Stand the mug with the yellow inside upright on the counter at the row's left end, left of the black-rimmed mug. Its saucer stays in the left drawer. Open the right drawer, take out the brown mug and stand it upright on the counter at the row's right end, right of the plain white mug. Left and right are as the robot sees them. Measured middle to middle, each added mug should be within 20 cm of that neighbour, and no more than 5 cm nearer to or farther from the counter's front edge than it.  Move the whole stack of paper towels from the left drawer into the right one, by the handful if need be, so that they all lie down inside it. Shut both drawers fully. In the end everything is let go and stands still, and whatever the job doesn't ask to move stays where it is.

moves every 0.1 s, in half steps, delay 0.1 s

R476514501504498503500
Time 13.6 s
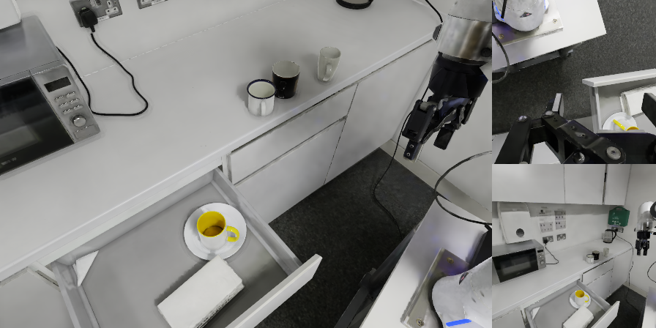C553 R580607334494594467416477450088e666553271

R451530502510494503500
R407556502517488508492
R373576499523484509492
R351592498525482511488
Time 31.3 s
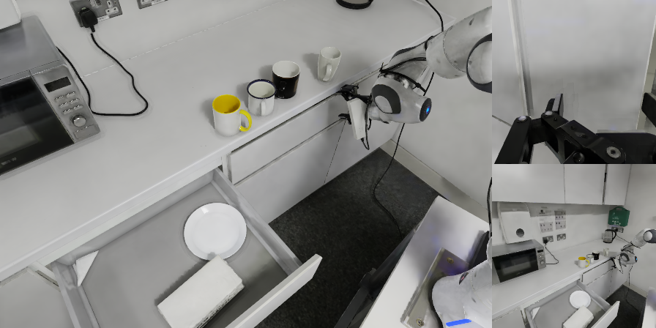C553 R587705477447553566467415541088e627581367

R503530506496506497500
R508520497494504497500
R516518486493504495500
R524516475487504492500
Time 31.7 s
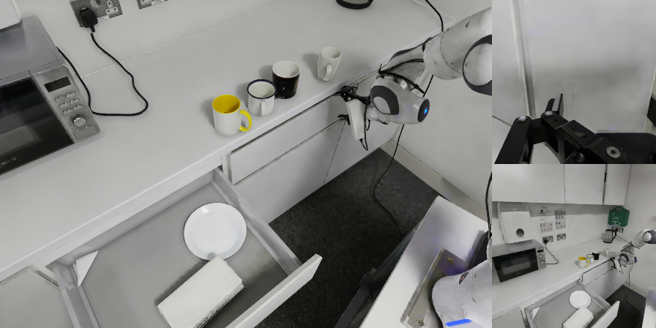C553 R586706478448553566467415542088e626582368

R533514464483504490500
R543512449476500487500
R551510436472498484500
R560508425468498484500
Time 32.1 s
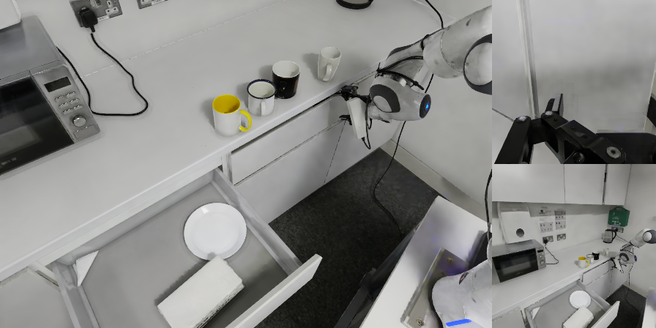C553 R588706476449560562462420547088e626580367

R564506416466498483500
R571504405462496483500
R578502398462496485500
R586500386460496484500
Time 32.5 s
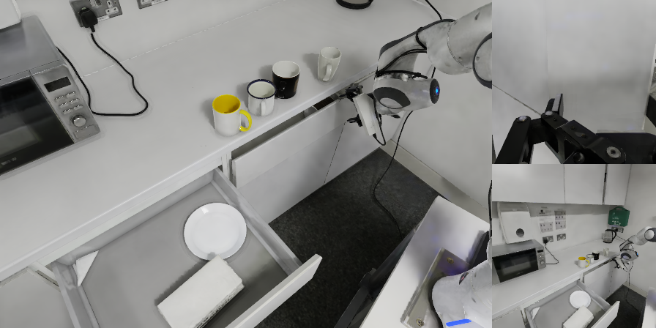C553 R594705468452572550454431556088e627575363

R591500377460496484500
R596498368460498484500
R599498362460498484500
R602498354462500485500
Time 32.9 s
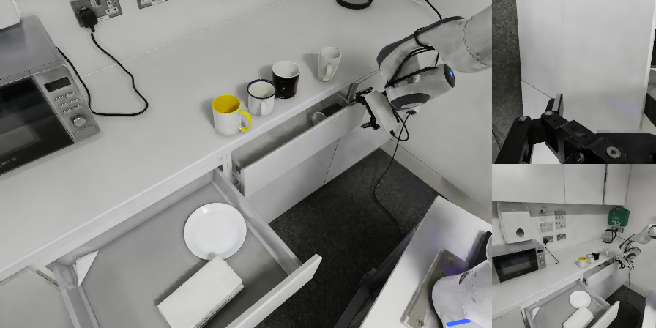C553 R604703457457583535447445565088e629568357

R603498350464500485500
R603498346466502485500
R604498344468504484500
R604498344472504484500
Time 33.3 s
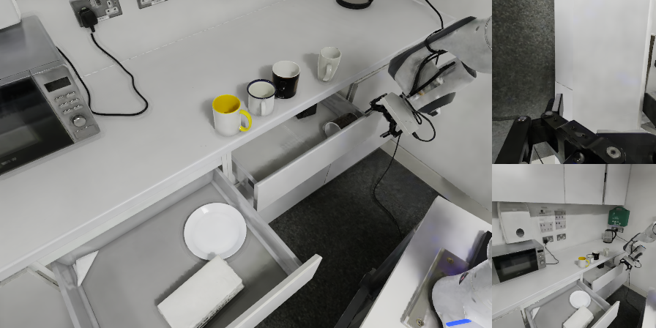C553 R616702441463590522443460571088e630560349

R602498344472504482500
R599500346476504481500
R597500348481506477500
R592500355485506478500
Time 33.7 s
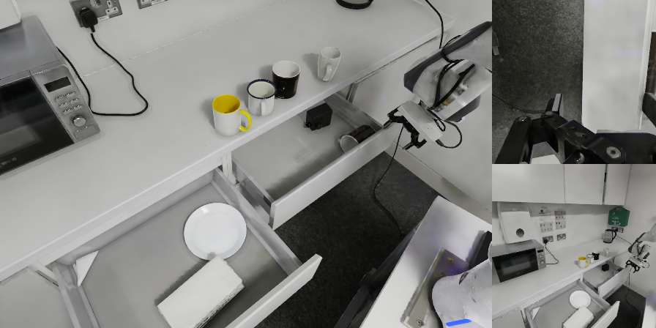C553 R629700425472595513440473576088e631554341

R587500360489506476500
R580502371491506477500
R573502381493506477500
R565502392494504481500
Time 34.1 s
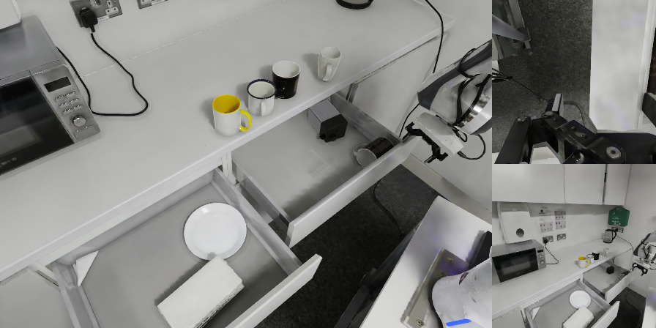C553 R641699410484598509440483578088e633549332

R558502401494504483500
R548502412494502485500
R543502421496502487500
R533504432497502490500
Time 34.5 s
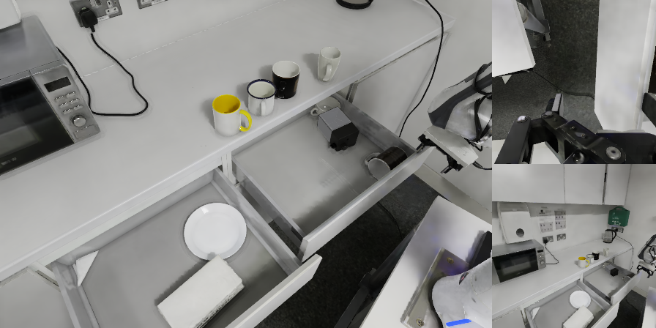C553 R649699400492599507439490579088e636547326

R528504441497502492500
R516504454
R509506463
R504506472
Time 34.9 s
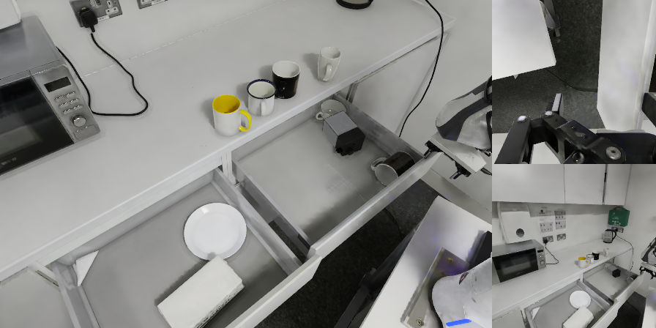C553 R652698395496600506440492579088e637546322

R501506476
R501506478
R501506478
R501506478
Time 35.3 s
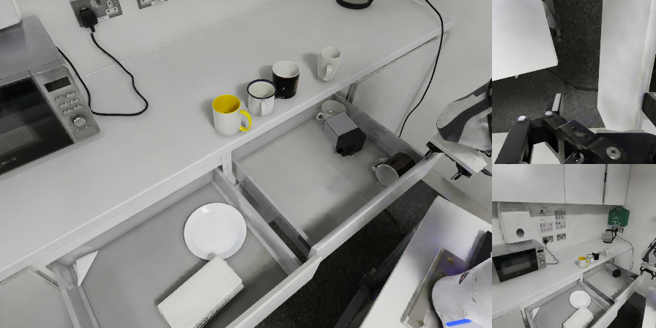C553 R652698395496600507440492579088e638545322

R499506478
R498506482
R496506485
R495506489
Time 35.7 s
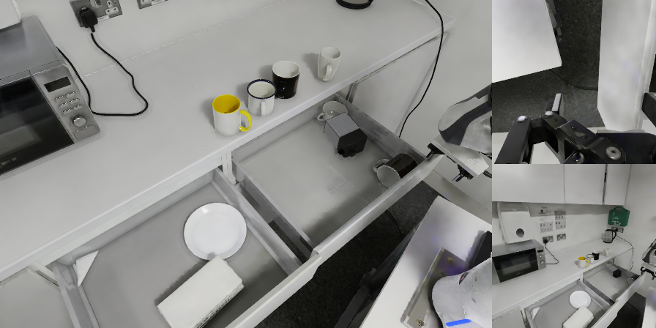C553 R653698394496600507440492580088e638545321

R495506491
R495506491
R495506491
R495506491
R495506491
R495506491
R495506491
R495506491
R495506491
R495506491
R492476497
R488446502
R475428509497488496500
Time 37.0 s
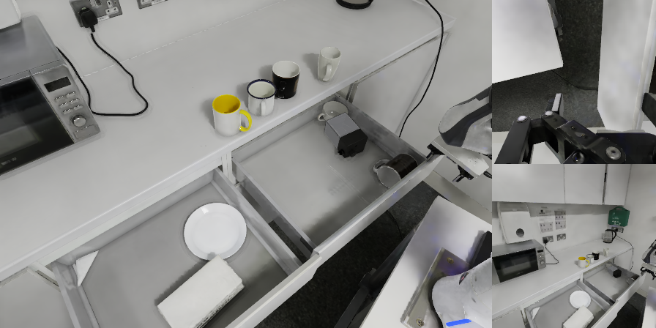C553 R652698392497600505439494579088e639545318

R463412523497480492500
R446424539498462482489
R431440549496448473489
R418458558493432465482
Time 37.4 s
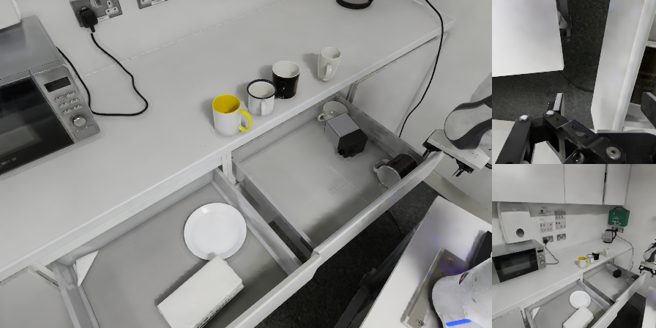C553 R643689392507600501422505562076e639543311

R410470567489424458491
R406476572490418454484
R403480576488418452492
R414490571488416452489
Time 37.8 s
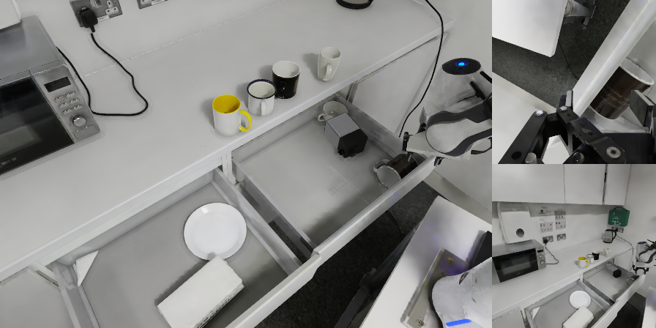C553 R631687396525597502407524528059e635543313

R422500566488416452500
R438512552488418454495
R452520542486418454500
R459522535486418454500
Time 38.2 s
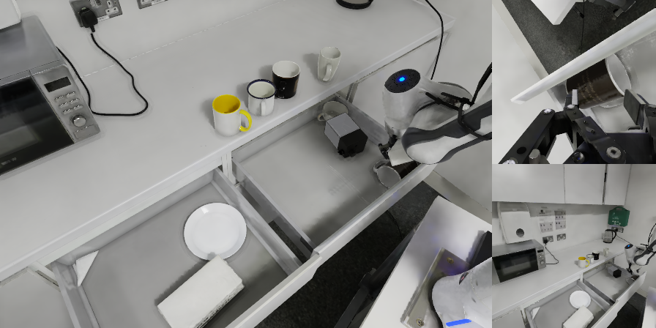C553 R622690398547587514415549480054e627545319

R459522533486416454500
R458522531486416456500
R454524528486416456500
R454524524488420456500
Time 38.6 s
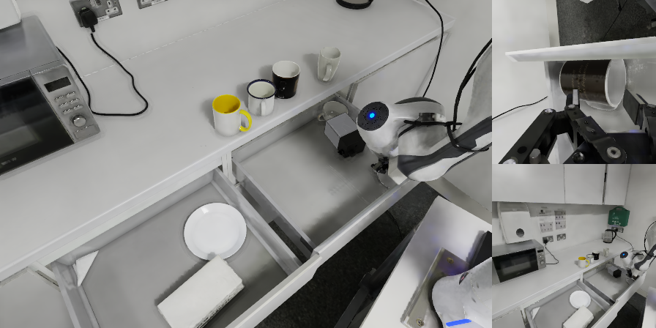C553 R619694398555578529440561448053e622547324

R455524520487424458500
R461518519491438464500
R465512520492452473500
R473502523496470483500
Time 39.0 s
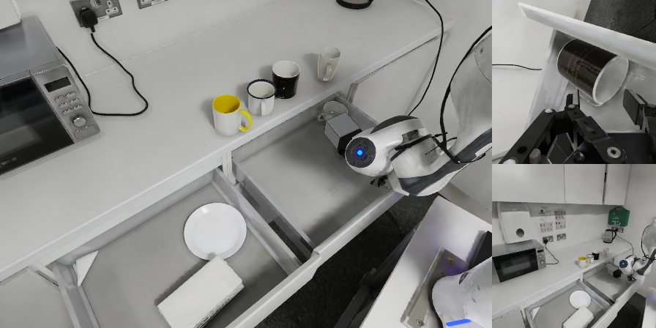C553 R615699398556570545476565428053e617550328

R479494523499484490500
R483490524501492494500
R483488524
R481490522
